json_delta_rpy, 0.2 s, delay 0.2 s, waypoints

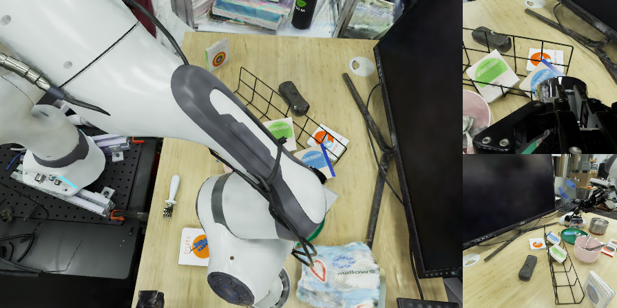R 610 -73 186, 46 72 -52, 85 -52 3, 14. Camera 456 -337 797, -3 46 -89, 100 7 0

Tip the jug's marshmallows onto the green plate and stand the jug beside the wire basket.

{"arm": {"position": {"x": 9.9, "y": 12.4, "z": 6.4}, "rotation": {"roll": -12.6, "pitch": 10.0, "yaw": 4.5}, "grip": 0.01}}
